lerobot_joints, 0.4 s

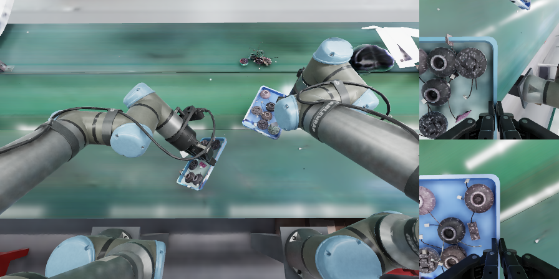R joints -70 -93 -123 -54 92 48, 458 -292 100, 0 0 -100, -47 -88 0, 6. L joints -94 -88 -131 -74 50 33, 277 -6 122, -34 -63 -70, -32 -62 72, 6. Camera 76 1 759, 40 0 -91, 0 -100 0
{"right_j1.pos": -70.2, "right_j2.pos": -93.4, "right_j3.pos": -122.7, "right_j4.pos": -54.2, "right_j5.pos": 91.6, "right_j6.pos": 47.7, "right_grip.pos": 7, "left_j1.pos": -94.0, "left_j2.pos": -88.1, "left_j3.pos": -131.3, "left_j4.pos": -74.2, "left_j5.pos": 50.4, "left_j6.pos": 32.9, "left_grip.pos": 7}

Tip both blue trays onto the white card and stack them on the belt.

{"right_j1.pos": -70.2, "right_j2.pos": -93.4, "right_j3.pos": -122.7, "right_j4.pos": -54.2, "right_j5.pos": 91.6, "right_j6.pos": 47.7, "right_grip.pos": 0, "left_j1.pos": -78.9, "left_j2.pos": -100.7, "left_j3.pos": -122.3, "left_j4.pos": -111.2, "left_j5.pos": 43.3, "left_j6.pos": 70.2, "left_grip.pos": 0}
